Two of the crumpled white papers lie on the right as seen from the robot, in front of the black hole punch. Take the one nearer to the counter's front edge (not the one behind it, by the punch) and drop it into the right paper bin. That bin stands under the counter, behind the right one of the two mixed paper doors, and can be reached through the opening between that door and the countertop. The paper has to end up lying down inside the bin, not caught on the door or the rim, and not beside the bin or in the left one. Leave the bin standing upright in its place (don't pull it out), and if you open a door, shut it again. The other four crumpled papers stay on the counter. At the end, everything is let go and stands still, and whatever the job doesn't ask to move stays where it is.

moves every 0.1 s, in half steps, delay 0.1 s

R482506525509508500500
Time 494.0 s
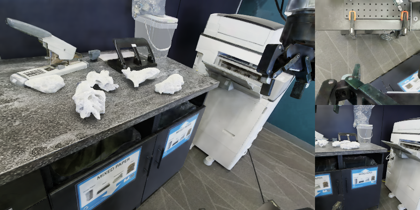C532 R576538334503597474402497478087e596445237

R467514549516516498500
R455518563521520498500
R445522570523524497500
R441524574525526498500
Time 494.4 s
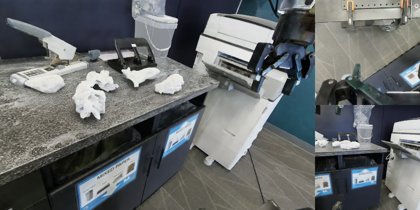C532 R573539341503598482401500483087e596444239

R444522572522526499500
R443522573524526500500
R443522575524528500500
R446520572524526500500
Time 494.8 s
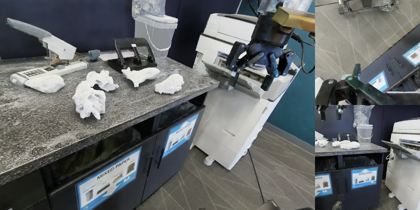C532 R565542352503600494400502495087e593443243

R447520575524528500500
R447520579525528498500
R454518578523526497500
R455518583524526495500
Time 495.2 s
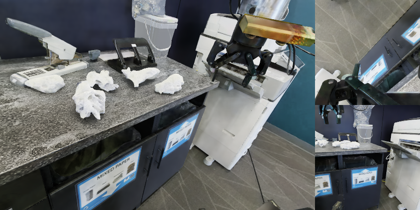C532 R556545362502600507400502508087e590442249

R454518589527528494500
R456516585524526495500
R450518587524526495500
R449518591526526496500
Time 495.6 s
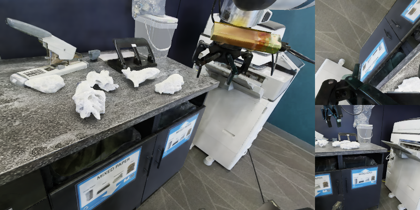C532 R549548372506598519402502520087e587442256

R452516588525526498500
R450518589525526498500
R448518593525526498500
R448516588524524500500
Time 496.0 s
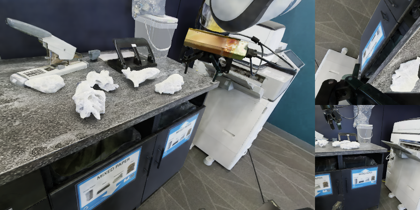C532 R543551383511594531405501532087e584442266

R444518591526526501500
R443518593526526501500
R444518591525524502500
R444518591523524502500
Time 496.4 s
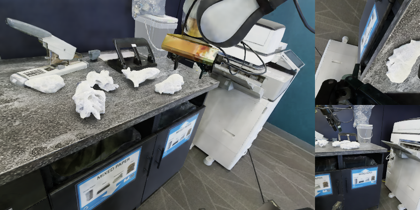C532 R535554394517589542410497543087e582444277

R446518588523524502500
R450516578520524500500
R457512566518520499500
R465508559516518498500
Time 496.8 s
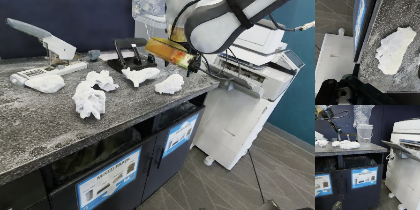C532 R528557405521585549415491551087e579448289

R475504552514514498500
R481502544512512497500
R485500539510512498500
R487500534510510498500
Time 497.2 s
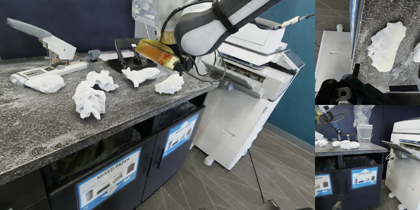C532 R524558410524582552418489556087e577452295

R490498528508508497500
R491498529508508497500
R492498527508508497500
R492498527508508497500
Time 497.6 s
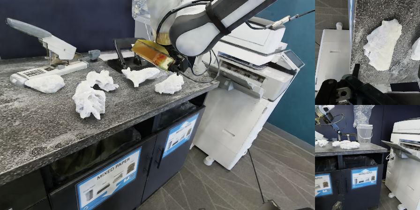C532 R523559413526580554419487558087e576453298

R494498524507506499500
R496498518505504498500
R500496515505504498500
R501494513503504497500
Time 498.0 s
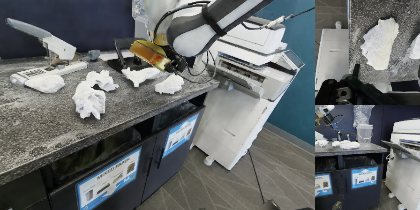C532 R522560414527579555420486559087e575455300

R501494512503504497500
R500494511
R499496508
R499498506
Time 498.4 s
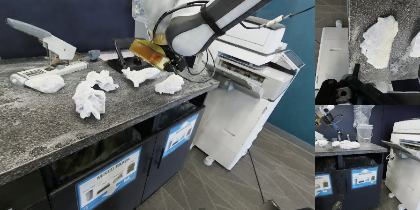C532 R522559415528579555421486560087e575455300

hold
hold
hold
hold
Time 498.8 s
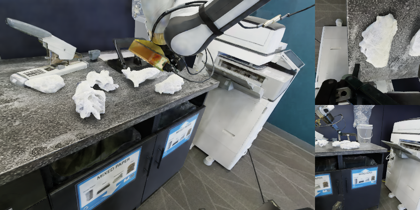C532 R522559416529578555421486560087e574455301

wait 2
R510524511510504498500
R522548525522508494500
R519550522518508495500
R523566523518508495500
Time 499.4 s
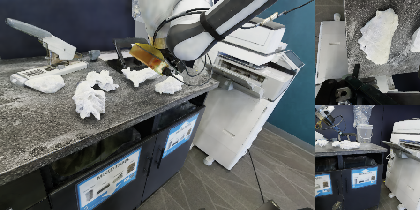C532 R523561419531574560422484561087e573457302

R525568528522510494500
R517548525517508497500
R513558530514506498500
R512562536512506499500
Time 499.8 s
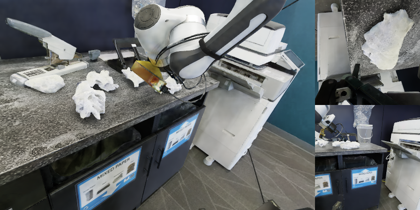C532 R527571422536566565424480562087e570461307

R510548531509504500500
R507550529
R503546528
R503538523
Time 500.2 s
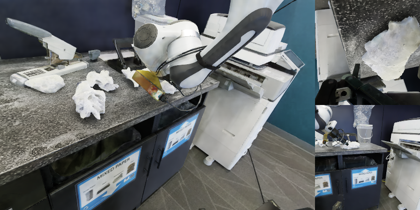C532 R530578426538563567425478563087e568466312

R500532520
R498524514
R496518509
R496510505499498502488
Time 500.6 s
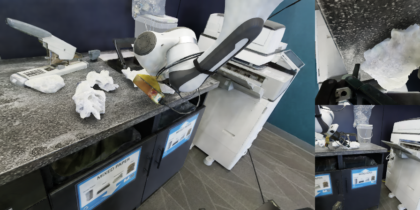C532 R530583429539563568426478563087e567469315

R495508502499498502488
R496504500499500502490
R498504499
R498504499
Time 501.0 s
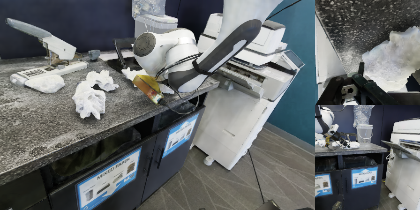C532 R530583430539562568426478563075e567470316

R501506498
R501506498
R498504499
hold
hold
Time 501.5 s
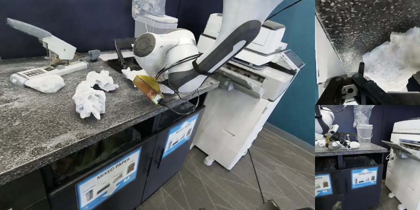C532 R530584430539562568426478563075e567470316

R498502499499498502460
R498502499499498502460
R501502498499500502460
R503504497500500500460
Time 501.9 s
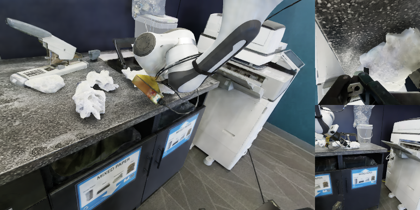C532 R529583430538563568426477563060e567470316

R504504495500500500460
R502504496500500500460
R502504496500500500460
R502502496500500500460
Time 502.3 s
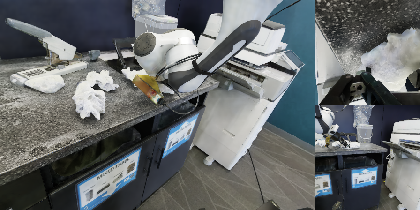C532 R530583430538563568426477563056e567470316

R505474493
R507446490
R514430484
R522420475
R524430471
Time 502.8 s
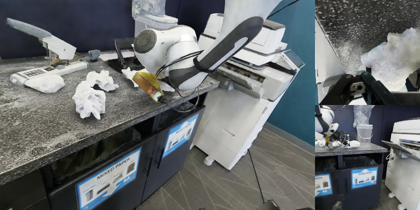C532 R530580430538562569426476563056e567469314

R526444470
R522462475495498498490
R517474481495498498490
R511480485495498498490
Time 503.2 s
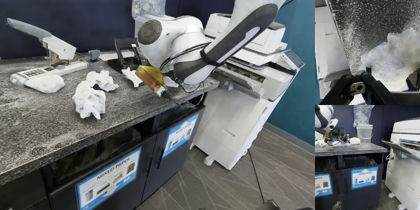C532 R532574428538562569426475563056e569464310

R509484489495498498490
R507484490495498498490
R509482491495498498490
R506482492
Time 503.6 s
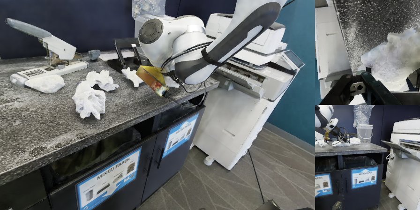C532 R532573427538562568426476563056e570463310

R503486493
R500494496
hold
R498504499
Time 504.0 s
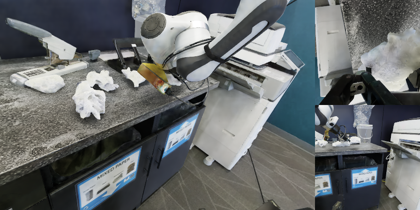C532 R533571426538563568426477563056e571462308

R499504502
hold
hold
R498502504
R498502504
R498502504
R498502504
R498502504
R498502504
R498502504
R498502504
R498502504
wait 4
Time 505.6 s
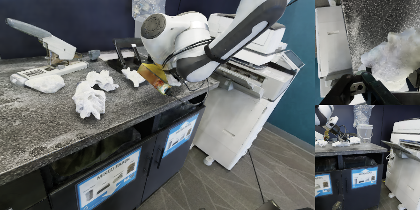C532 R533571426538563568426478563056e571462308

hold
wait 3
R524498480501494492490
R549498463501488487490
R572498447504482482490
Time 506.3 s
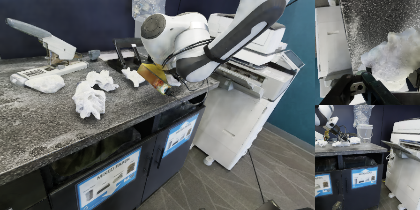C532 R533572426538563568425478562055e571462308

R566492450504486486490
R570486441503484488490
R572484436506482487490
R581486426506480485490
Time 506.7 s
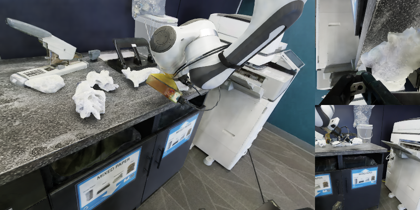C532 R542573422539559571419486557055e573459305

R563488436504484491490
R567496433502484490490
R569500434505482489490
R579508430506480487490
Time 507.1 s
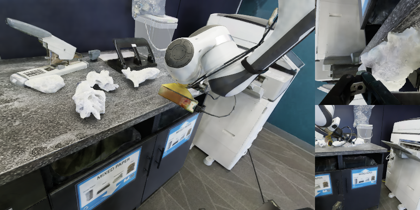C532 R551574415538554575414492550055e576455301

R580526433506480485490
R578542438506480485490
R570550446507480484490
R557562460509482484490
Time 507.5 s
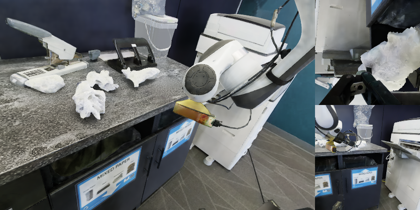C532 R562579408535549580408500540055e578454299

R544576474510486487490
R533588484509486489490
R524598495510488491490
R520602504510488491490e501568586
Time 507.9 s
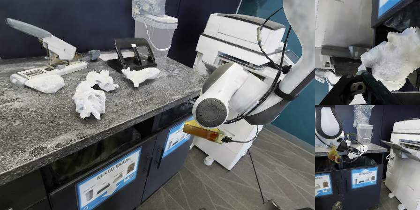C532 R569589405533543584406507534055e577457305

R515602511510488491490e508578591
R508574512506492496490
R500574524507490499490
R493572536508488497490
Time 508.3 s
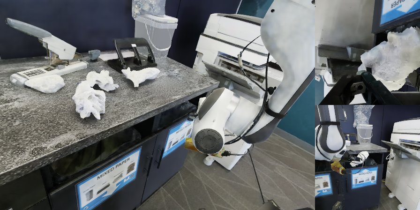C532 R572603406532537587405511530055e577467316

R489578543511486496490e525586572
R481576557508484497490e532590571
R475572570506484496490
R471560581505482493490
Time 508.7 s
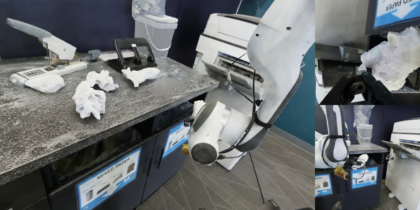C532 R570612412527532591404513524055e579477325

R461538588505482493490
R452522588502482495490e523556532
R450514589502482496490e523548528
R464512563499486497490
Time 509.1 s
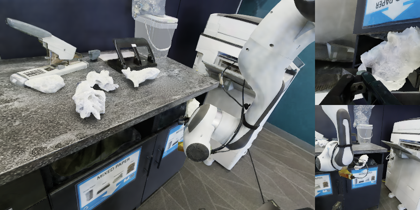C532 R565617424522528594403514518055e581487331

R467514564497486497490
R460518565497484497490
R453516571497482497490
R461516559496484498490
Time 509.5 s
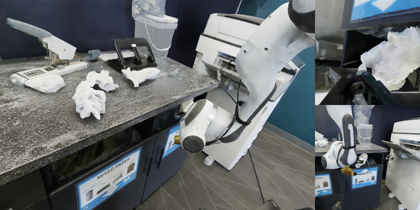C532 R560617435517526595402515514055e582492333

R464520552496486498490
R467520545496488498490
R470520539496488498490
R469520535496488498490
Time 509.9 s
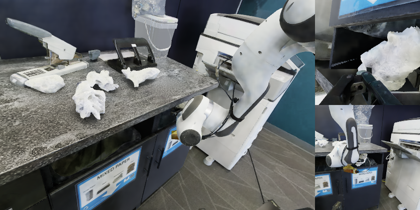C532 R556617443514526595402515510055e582496335

R475518522496490498490
R477516518496490498490
R476514515495490498490
R476514515495490496490
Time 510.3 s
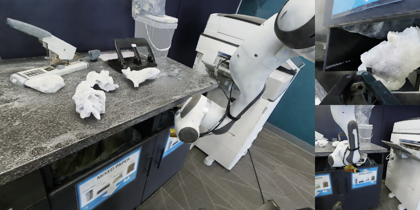C532 R554619447513526596402515509055e582499336

R476512515497490497490
R477512512497490497490
R478514510496490498490
R481512509496490498490
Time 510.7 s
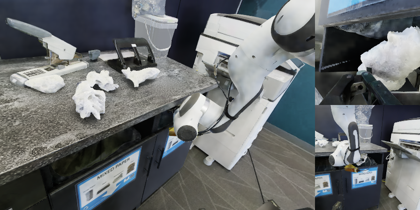C532 R553619449512526596402516508055e582501337

R482510507496490498532e483506499
R483510503496490498532e483502499
R485508500497492497532
R488508497496492498525
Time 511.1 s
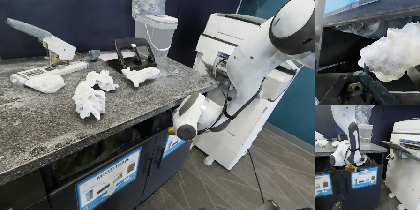C532 R552619451511527596401516507066e581502337

R491508496496492498516
R493508497496494498507
R493506497
R494502499
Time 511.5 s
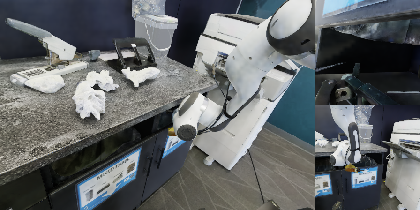C532 R551620451510528596402517505087e580502337

R494500499
hold
hold
hold
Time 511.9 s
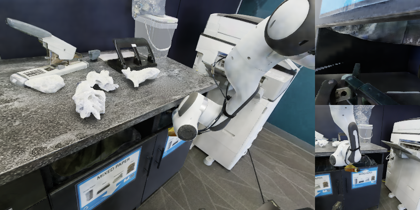C532 R550621451508528596402517504087e579502337

hold
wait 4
R511496470
R521494442499504502500
R526492433
